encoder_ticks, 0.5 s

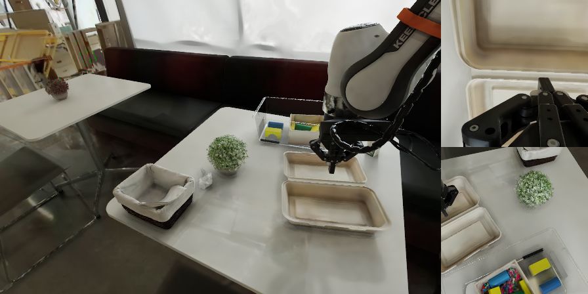R joints 8 1 -21 -155 -1 155 48, 385 -90 93, -4 0 -100, 88 48 -3, 0. Camera 270 464 523, 56 -61 -56, -77 -64 -8
2138,2058,1809,280,2041,3808,2593,0

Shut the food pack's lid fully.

2145,2049,1801,271,2042,3830,2601,0
